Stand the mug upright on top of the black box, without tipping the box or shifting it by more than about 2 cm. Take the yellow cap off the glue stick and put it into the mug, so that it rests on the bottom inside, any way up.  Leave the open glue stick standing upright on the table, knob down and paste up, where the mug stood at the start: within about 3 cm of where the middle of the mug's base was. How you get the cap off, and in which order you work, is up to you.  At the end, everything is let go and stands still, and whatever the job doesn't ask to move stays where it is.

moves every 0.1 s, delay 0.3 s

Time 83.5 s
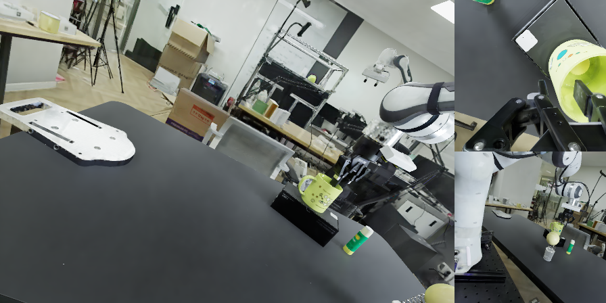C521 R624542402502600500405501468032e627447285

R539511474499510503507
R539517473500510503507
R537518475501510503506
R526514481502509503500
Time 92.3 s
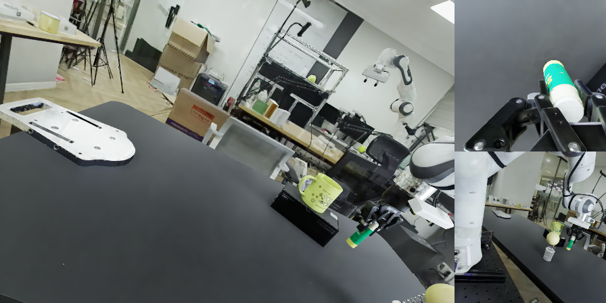C521 R655563382500600501400500491032e639442277

R472492459
R469491461
R464491461
R471491467
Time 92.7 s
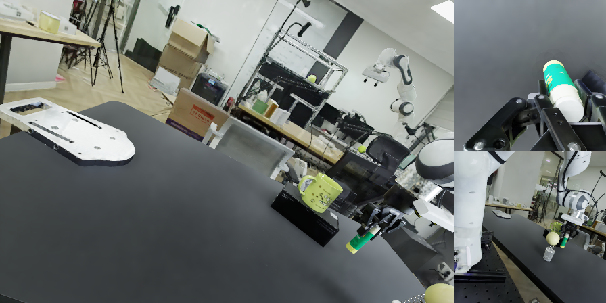C521 R646563372500600499400499490032e636434272

R468491471501503499490
R464491475501503499490
R458492476501503499490
R466492480
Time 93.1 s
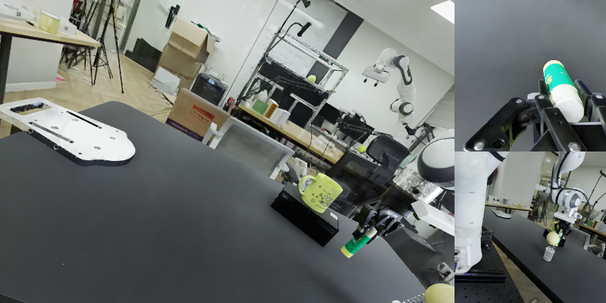C521 R636562365499600499400499490032e633429268

R465492483
R464491486
R459492488
R467492489
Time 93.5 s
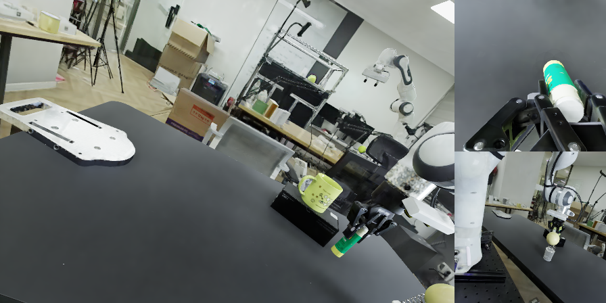C521 R624562361499600499400499491032e628427267

R465493491
R464493493
R460493495
R468493495
